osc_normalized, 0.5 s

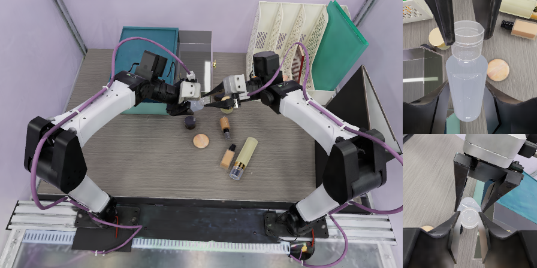R 310 -2 244, -15 97 -18, 85 22 48, 25. L 330 46 181, 11 -83 -55, -97 4 -26, 40. Camera -128 7 834, 48 1 -88, 4 -100 1

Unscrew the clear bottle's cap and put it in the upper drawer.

[-0.001, -0.042, 0.068, 0.007, -0.011, 0.000, 1.00, 0.002, -0.002, 0.003, -0.002, 0.004, 0.005, 1.00]
